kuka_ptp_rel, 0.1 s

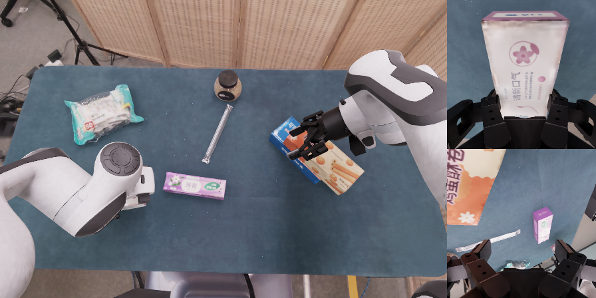R joints -1 18 -7 -117 45 108 32, 524 -167 171, -19 67 -71, -90 17 40, 85. L joints 42 -6 -41 -160 35 144 -1, 343 317 91, -10 40 -91, -96 -27 -1, 52. Camera 241 -5 842, 35 3 -94, 9 -100 0

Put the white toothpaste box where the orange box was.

R: PTP_REL {A1 1.57, A2 0.15, A3 0.67, A4 0.83, A5 -2.34, A6 1.60, A7 0.27}
R: GRIP(85.0)
L: PTP_REL {A1 1.03, A2 1.66, A3 1.00, A4 1.73, A5 1.44, A6 -0.54, A7 -0.09}
L: GRIP(12.0)
